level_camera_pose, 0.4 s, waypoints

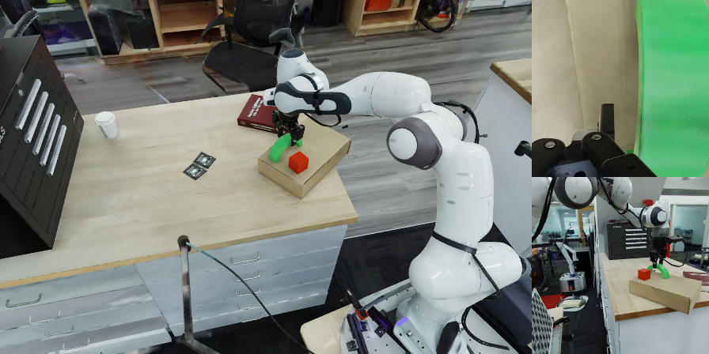R 77 910 986, -1 100 -1, 69 -1 -73, 64. Camera 1057, 0 75 66, 100 0 0
R519728497499600499569499427064

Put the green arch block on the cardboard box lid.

R519719497500600500568500427064
